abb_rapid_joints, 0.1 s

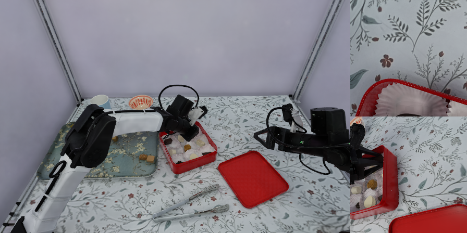R joints 13 65 34 -3 -21 21, 315 -259 160, 67 53 -52, 29 -83 -48, 92. L joints -43 141 111 -17 0 10, 463 -31 43, 50 -47 -73, -76 -63 -12, 33. Camera -160 14 667, 75 4 -66, 3 -100 -3
T_ROB_R: MoveAbsJ [12.8,64.8,33.8,-3.2,-21.4,20.6], vmax, fine, tool0;
T_ROB_R: g_MoveTo 92.0;
T_ROB_L: MoveAbsJ [-42.6,141.3,110.6,-16.6,0.2,9.8], vmax, fine, tool0;
T_ROB_L: g_MoveTo 33.2;

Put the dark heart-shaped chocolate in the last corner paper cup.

T_ROB_L: MoveAbsJ [-42.5,140.5,110.5,-14.9,0.3,9.6], vmax, fine, tool0;
T_ROB_L: g_MoveTo 30.0;
